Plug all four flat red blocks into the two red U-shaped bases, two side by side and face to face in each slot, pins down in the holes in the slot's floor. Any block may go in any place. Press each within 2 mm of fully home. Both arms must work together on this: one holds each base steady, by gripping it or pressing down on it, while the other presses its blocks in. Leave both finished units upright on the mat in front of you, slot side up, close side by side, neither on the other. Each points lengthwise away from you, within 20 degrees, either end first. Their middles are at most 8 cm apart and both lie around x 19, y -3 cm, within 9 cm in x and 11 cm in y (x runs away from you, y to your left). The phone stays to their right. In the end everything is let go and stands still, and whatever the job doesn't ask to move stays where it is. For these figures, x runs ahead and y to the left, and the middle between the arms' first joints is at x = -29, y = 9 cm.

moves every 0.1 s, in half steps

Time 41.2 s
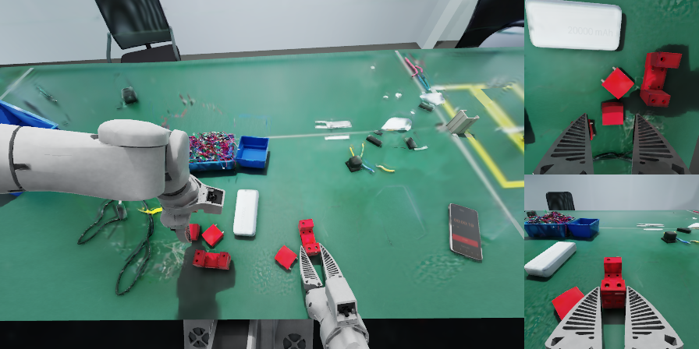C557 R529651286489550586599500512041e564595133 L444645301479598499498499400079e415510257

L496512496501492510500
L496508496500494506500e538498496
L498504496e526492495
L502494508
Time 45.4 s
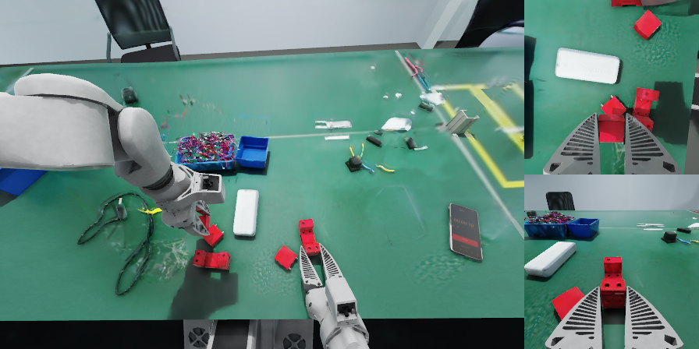C557 R529651286489550586599500512041e564595133 L460634299508600500507500400045e404501253

L582458498502492464490
L576478496502494466490e438530499
L556494495499496474490e452534503
L552504491497494476490
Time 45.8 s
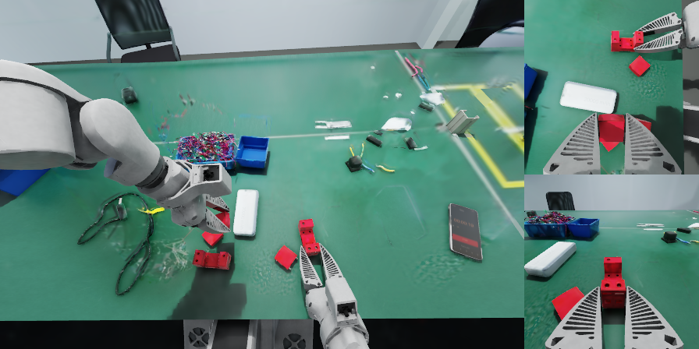C557 R529651286489550586599500512041e564595133 L474629299528596502511499401045e393505252

L568502494498494470490
L558502493499496474490
L558502493499496474490
L572500492498494470490
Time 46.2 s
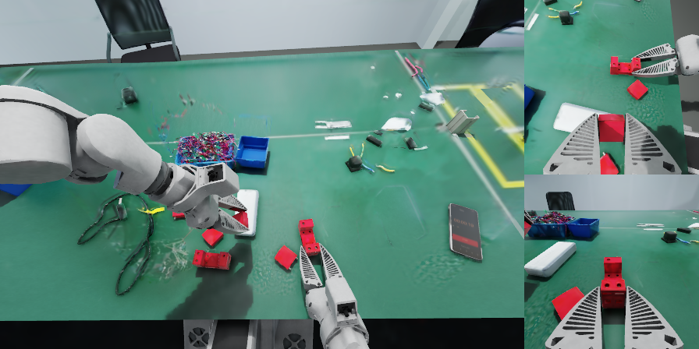C557 R529651286489550586599500512041e564595133 L487629298546589503514496401045e388511253

L560502491497496474490e472550503
L558502491497496474490e474556503
L566506491496496470490
L556506491497496476490
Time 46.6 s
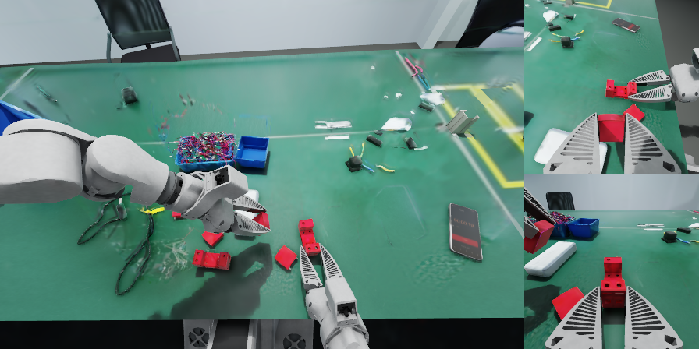C557 R529651286489550586599500512041e564595133 L499629297561579503515492401045e383521254

L560502493497496476490
L572498492496496470490
L558500493497496474490e490558503
L556502497497496474490e494564502
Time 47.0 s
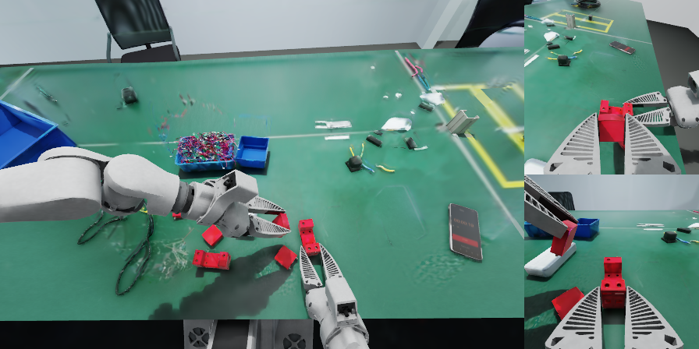C557 R529651286489550586599500512041e564595133 L512628296575567504516488402045e382531254

L564506495496496470490
L556506493495496474490
L550502495495498476490
L548500497497498476490
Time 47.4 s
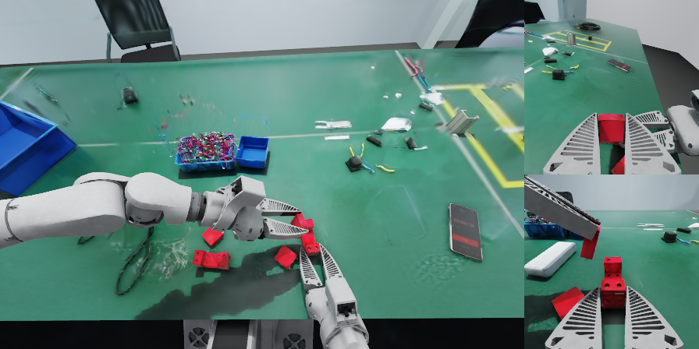C557 R529651286489550586599500512041e564595133 L523628296585552504515483403045e383542255

L542502496497498476490
L528502495497498484490
L520506497497498484490
L520506499499498480490
